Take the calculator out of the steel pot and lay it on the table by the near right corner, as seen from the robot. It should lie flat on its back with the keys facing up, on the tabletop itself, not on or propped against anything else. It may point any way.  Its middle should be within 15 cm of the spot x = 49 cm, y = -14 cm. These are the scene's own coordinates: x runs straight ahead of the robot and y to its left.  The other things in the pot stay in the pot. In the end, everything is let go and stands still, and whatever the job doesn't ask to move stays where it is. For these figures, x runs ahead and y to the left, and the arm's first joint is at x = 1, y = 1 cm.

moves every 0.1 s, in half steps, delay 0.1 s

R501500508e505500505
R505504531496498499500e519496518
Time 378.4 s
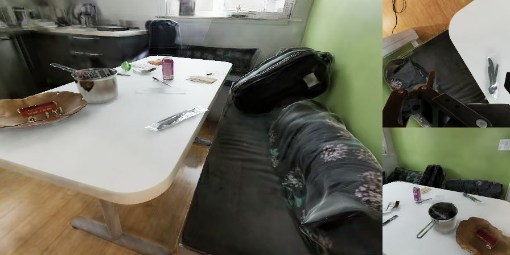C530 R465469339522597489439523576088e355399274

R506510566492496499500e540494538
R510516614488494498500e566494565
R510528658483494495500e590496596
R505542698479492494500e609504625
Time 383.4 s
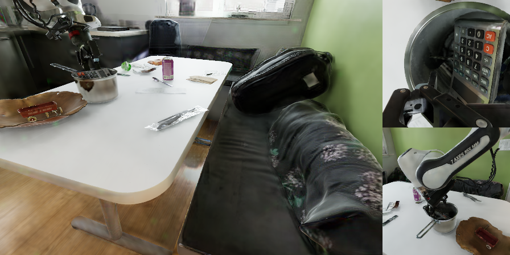C530 R403554448528592472425539553081e382448355

R504506499504498499460
R505502495502498498460
R505496493502500498460
R503492494500500498460
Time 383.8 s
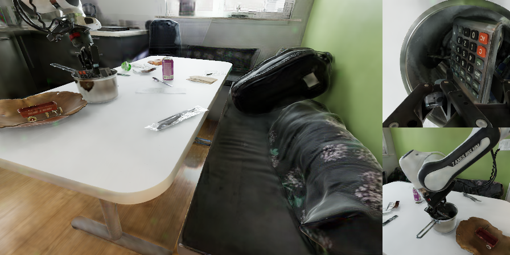C530 R404556448529592474424538553045e382448355

R501490496500500500460
R498494498500500500469
R496498499500500500478
R494504501500500502484
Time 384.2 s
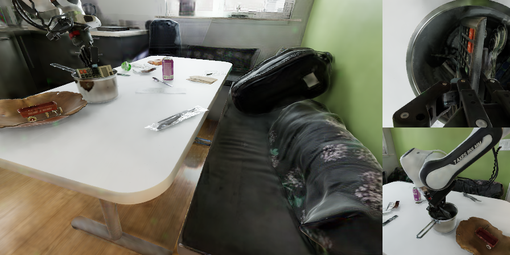C530 R405554448530592475425539553016e382446354

R493508503500500502484
R495504505500500502484
R497504506
R497504506
R497504506
R497504506
R497504506
R497504506
R497504504
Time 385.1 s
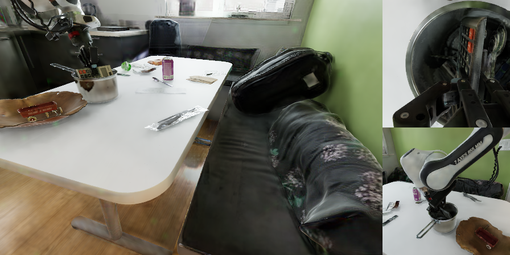C530 R404554447530592475425539553016e382446354

R500504502
hold
R491470506
R483438513
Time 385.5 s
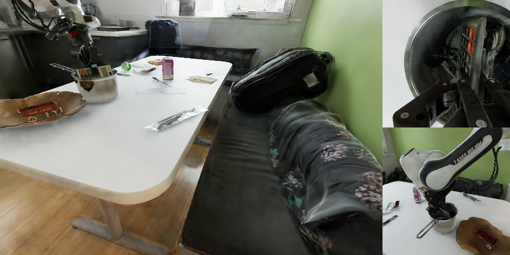C530 R404554448529592475425538553016e382446354

R477406516
R473382515
R473370513
R474366510
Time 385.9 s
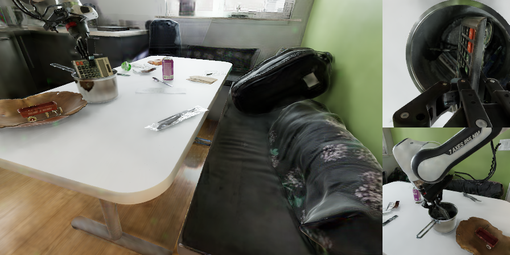C530 R401545452528593476425537554016e380446354

R484400501
R493436495
R502468488
R507482485
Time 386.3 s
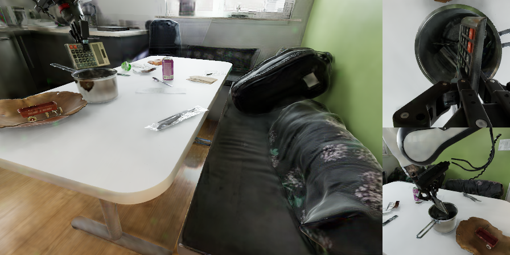C530 R397532455529593476425537554016e377444354

R507486485
R507486485
R506486489
R506486491
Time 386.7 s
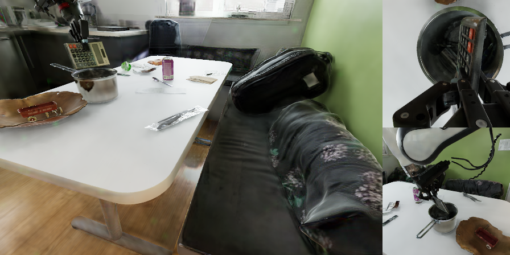C530 R397531454529592475424538553016e377444354

R503488494
R501492496
R498496498
hold
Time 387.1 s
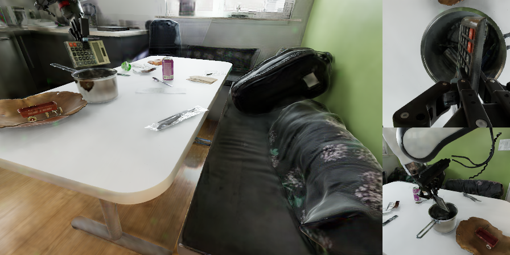C530 R398530453529592474424538553016e377443354

hold
hold
hold
hold
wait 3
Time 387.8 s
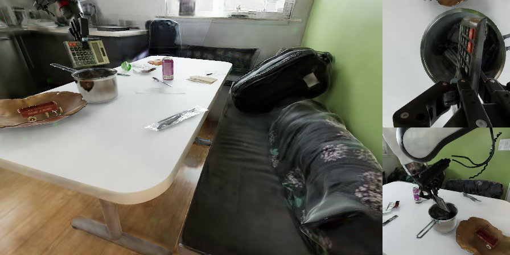C530 R398530453529592474424538553016e377443353

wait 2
R517498475499500496490
R531496451497500493490
R545496429496500489490
R555494421496500487490
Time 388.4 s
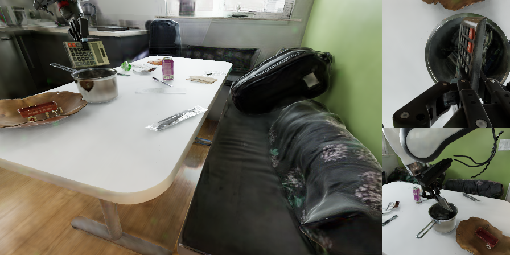C530 R400530449529591472424540552016e378440352

R558494415497500483490
R556494415499498484490
R556496415499498482490
R556494415499498482490
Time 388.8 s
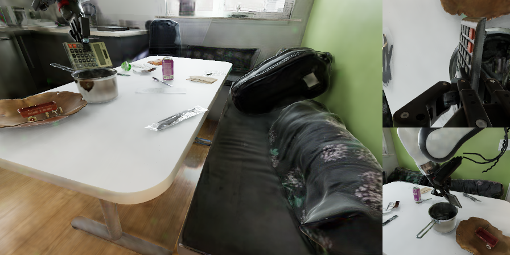C530 R408529435534588467427546550016e381430344

R558498417499498482490
R557500419499498482490
R557506421499498482490
R556510425499498482490
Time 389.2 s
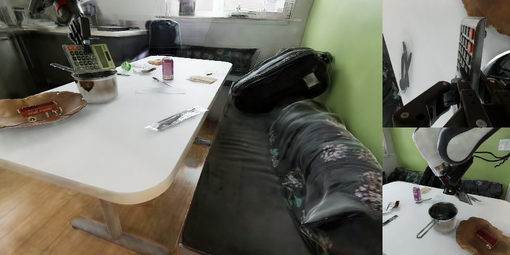C530 R415529423539585464429552548016e381424338

R554516426499498482490
R553520430501498482490
R553524432501496482490
R554526435501496482490
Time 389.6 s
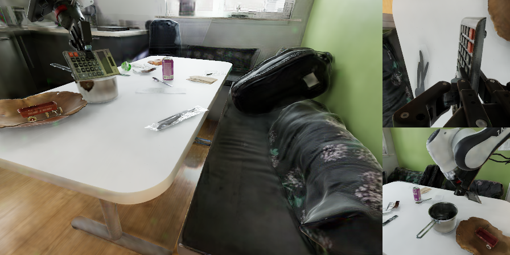C530 R422532410544581461433559545016e381419333

R554526435499496482490
R554526437499496482490
R554524439501496482490
R553524441501496482490
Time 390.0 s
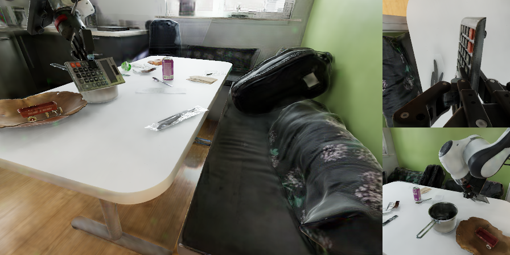C530 R430538396551574457438566542016e382416330

R553524441501496484490
R553524441501496484490
R553526443501496484490
R555526445501496484490
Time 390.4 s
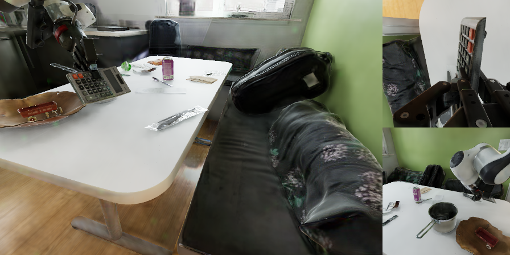C530 R437542385555570454442572539016e382415328

R555526445501494484490
R554526447501494484490
R554528447501494484490
R554528447501496484490
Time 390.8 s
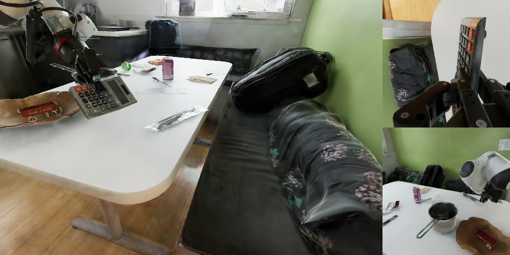C530 R444546373560564452447577536016e384415327

R554532451502496486490
R553538453502496486490
R553546457502494488490
R552554459502494488490
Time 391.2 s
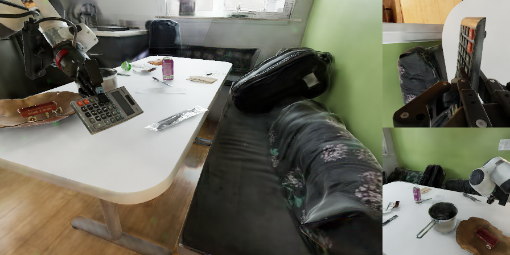C530 R450550361564558450452581533016e386415326

R540546481503496492490
R535548488503496494490
R533546498505496495490
R532542504505496495490
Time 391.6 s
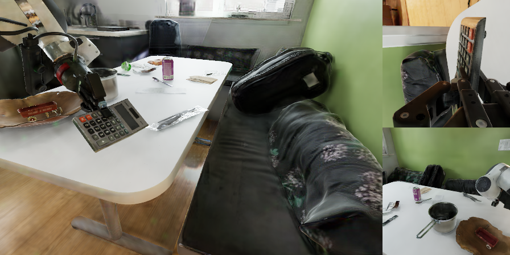C530 R454556353566555449454583531016e389417328

R530544505505496495490
R529542507505496495490
R528540511505496495490
R526536515507496497490
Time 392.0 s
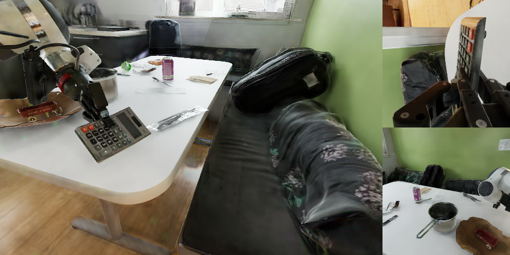C530 R456560349567554449456584530016e391420330

R525534521507496497490
R522532524507496497490
R521532528507496497490
R521534530507496497490
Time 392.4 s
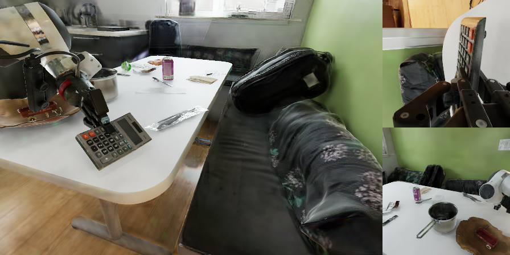C530 R457563347567554449456584530016e392421331

R523534533507496497490
R525528533507496497490
R525522533507496497490
R525518533507496497490
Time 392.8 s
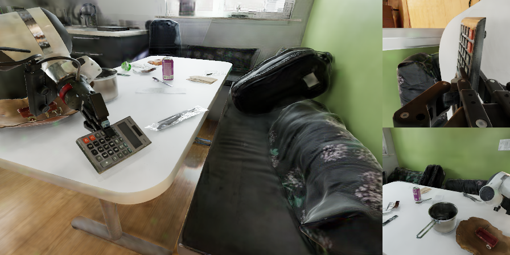C530 R457566347567554449456584531016e393423332

R523516533507496497490
R523516531507496497540
R523516531507496497540
R520514526505496497540
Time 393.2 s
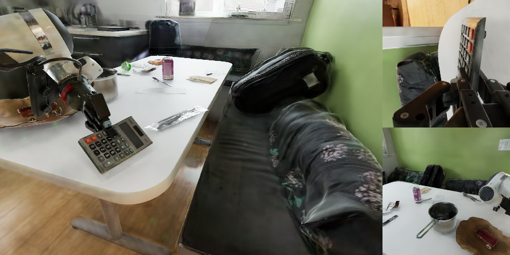C530 R458566349568554450456584531021e393423333

R511512516502498498540
R504508509500498500540
R499504504500500500540
R498500502500500500537
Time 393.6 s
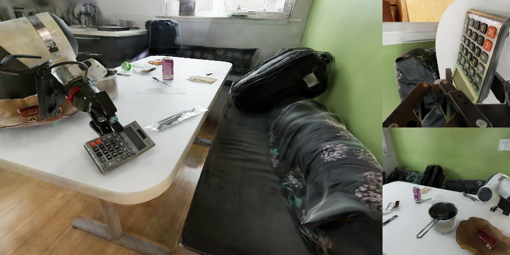C530 R460568351569554451456584532055e394425334

R498496500500500500529
R496494499500500500520
R496494499500500500512
R496494499
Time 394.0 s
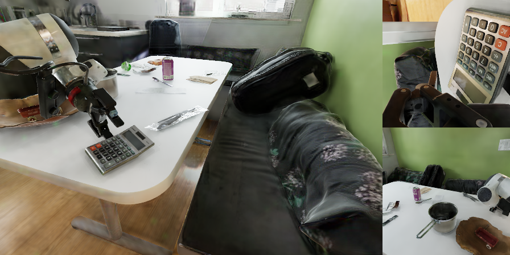C530 R460568352569554452456584532087e394426335

R498494498
R498494498
R499496496
R498496498
R498496498
R498496498
R496496497
R497498495
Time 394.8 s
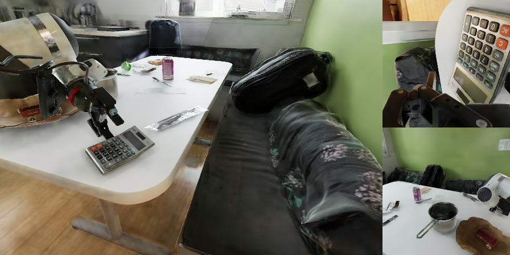C530 R460568352569554452456584532088e394426334

R497498495
R496500497
hold
R486500508
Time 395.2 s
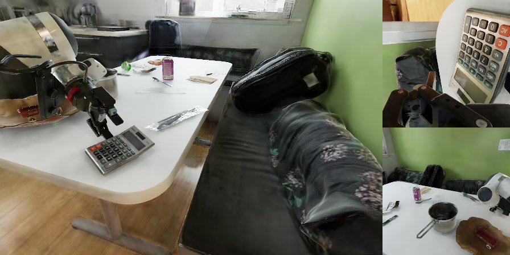C530 R460568351569554452456584532088e394425334

R477500516
R460500527
R449500534
R444494539
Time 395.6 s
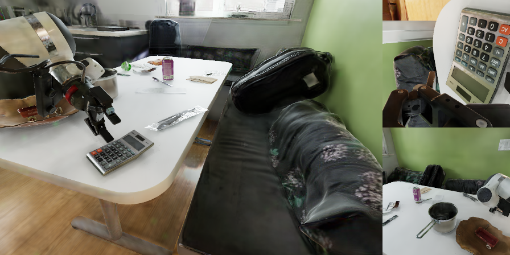C530 R457568354569555452455583532088e392425335

R444488539
R451464536
R457442533
R469416527
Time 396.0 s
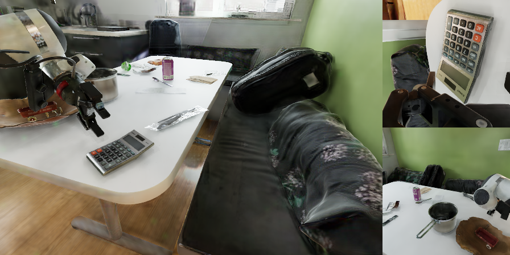C530 R448566359569556453455583533088e389424335

R476398520
R482390509
R486388499494500501500
R489418494494500501500
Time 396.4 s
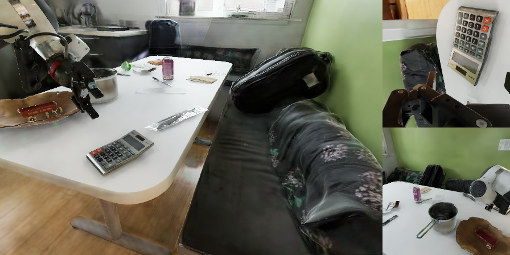C530 R445554364569555453457583534088e384418330

R490450490494500501500
R492478488493500503500
R492494490491500503500
R493498493491500503500
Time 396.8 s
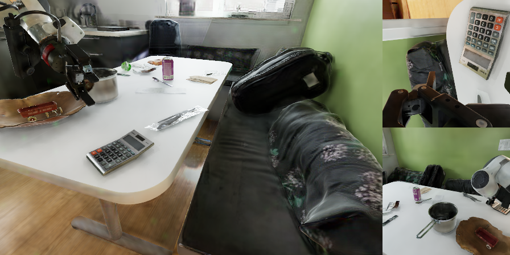C530 R444546363569555454457583535088e381413325

R494498497493500503500
R496498499494500501500
hold
hold
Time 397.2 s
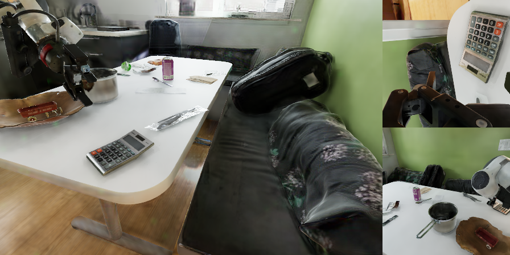C530 R443545362569554452456584532088e381413325

R504500503
R506502503
R506502503
R504504503
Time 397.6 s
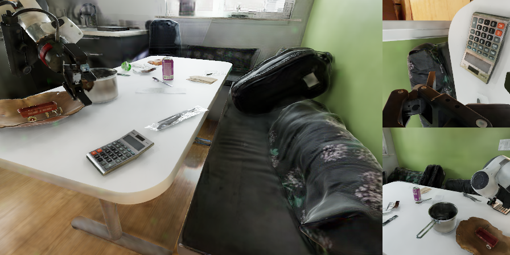C530 R443545362569554452456584531088e381413325

R502504502
R500504502
R500504502
hold
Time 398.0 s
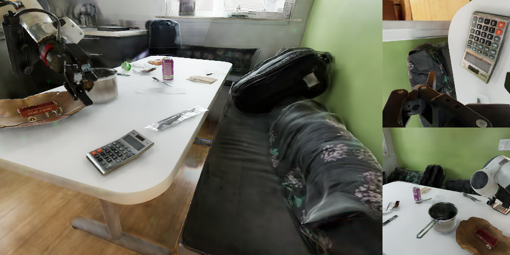C530 R444545363569554452456584532088e381413325

hold
hold
hold
hold
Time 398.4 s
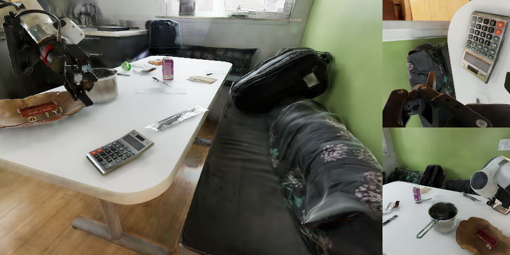C530 R444545363569554452456584531088e381413325

hold
hold
hold
hold
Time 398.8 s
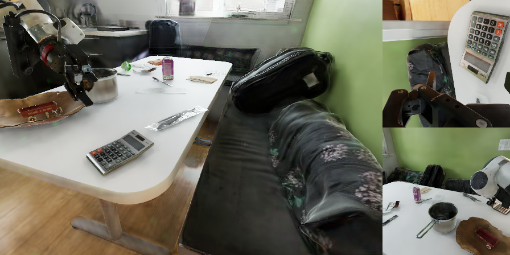C530 R444545363569554452456584531088e381413325

hold
hold
hold
hold
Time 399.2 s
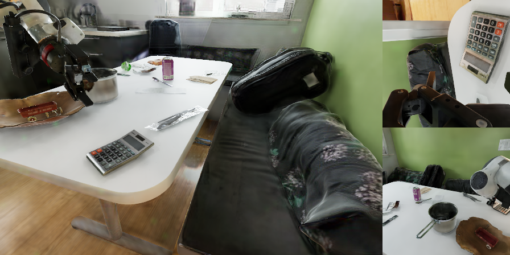C530 R444545363569554452456584531088e381413325

hold
hold
hold
hold
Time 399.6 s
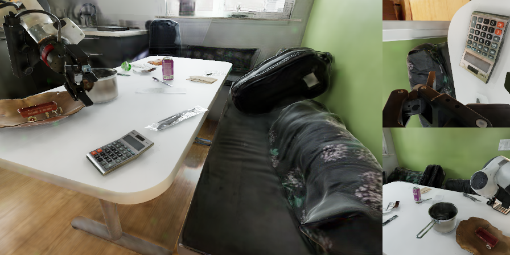C530 R444545363569554452456584531088e381413325

done
